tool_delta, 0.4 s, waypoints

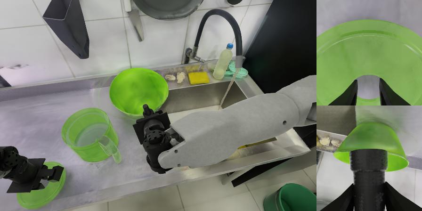R -21 447 291, -14 61 78, -93 18 -31, 37. L -404 611 124, 1 100 -7, 3 -7 -100, 28. Base. Head -12 52. Camera 652, 1 79 61, 100 -1 0

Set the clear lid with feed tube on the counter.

R500500500500500500496 L500506521498500500520 B500500500 E500500
